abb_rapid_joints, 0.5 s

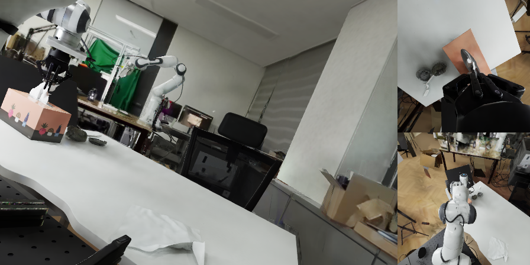R joints 40 32 8 -95 -4 128 -11, 465 496 183, 0 0 -100, -87 50 0, 9. Camera -145 -465 281, 90 43 -3, 41 -82 39
MoveAbsJ [39.7,32.4,8.2,-95.3,-4.2,127.9,-10.6], vmax, fine, tool0;
g_MoveTo 8.6;

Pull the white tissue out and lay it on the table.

MoveAbsJ [37.8,27.1,8.7,-98.1,-3.1,125.3,-12.6], vmax, fine, tool0;
g_MoveTo 0.2;
